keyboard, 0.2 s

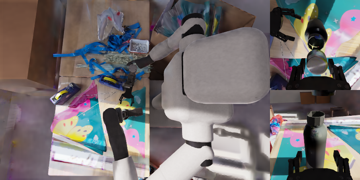R -61 986 65, -20 14 -97, -98 -1 20, 71. L -91 860 -15, 0 100 0, 16 0 -99, 52. Camera 1126, 0 99 17, 100 0 0

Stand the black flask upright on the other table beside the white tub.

R> a4 f3 s22 e2 L> f1 w4 e7 x41
